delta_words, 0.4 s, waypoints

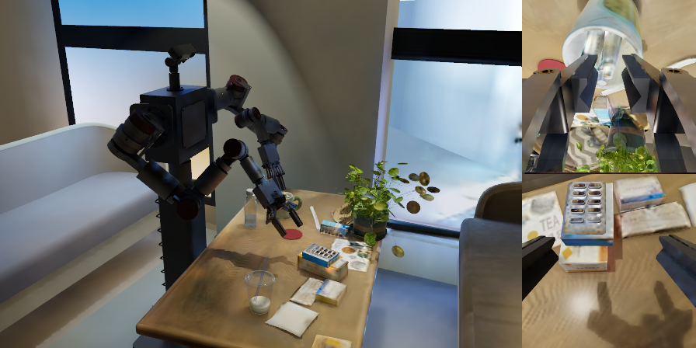R 114 740 1443, 55 70 -45, -64 1 -77, 81. L 87 756 1891, 33 87 -37, 60 12 79, 22. Camera 880, 0 34 94, 100 0 0

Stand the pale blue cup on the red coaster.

R down 2 tipaway 0 open 1 L left 6 up 16 away 2 tipnear 8 ccw 27 tipleft 17 close 1
